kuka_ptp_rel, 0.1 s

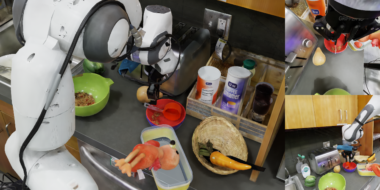R joints 1 7 18 -134 -4 140 80, 485 168 118, 0 0 -100, -85 -53 0, 30. Camera -175 -479 978, 50 54 -68, 73 -68 0

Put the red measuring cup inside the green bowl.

PTP_REL {A1 -0.06, A2 -0.05, A3 0.04, A4 -0.03, A5 0.08, A6 -0.04, A7 -0.30}
GRIP(30.1)
